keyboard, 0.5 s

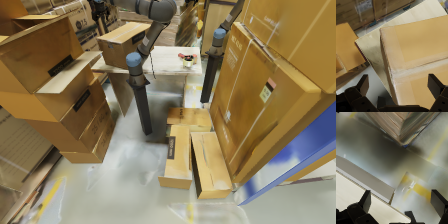R 235 363 1934, -20 94 29, 90 6 44, 88. L -537 347 1345, -24 92 33, 63 -11 77, 88. Camera 745, -1 72 69, 100 2 0

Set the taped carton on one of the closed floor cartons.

R> a141 f30 s18 k9 e11 l1 L> a10 f24 s17 i1 q22 l10
